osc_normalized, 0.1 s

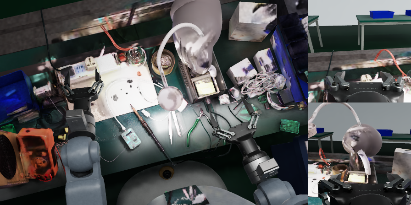R 309 -209 162, 96 13 -23, 14 -99 2, 103. L 526 188 118, 91 -11 -40, -12 -99 -1, 83. Camera 183 39 1108, 19 -5 -98, -24 -97 0

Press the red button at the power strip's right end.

[0.000, 0.000, 0.000, 0.000, 0.000, 0.000, -1.00, -0.018, -0.100, -0.004, -0.028, 0.052, 0.012, -0.18]
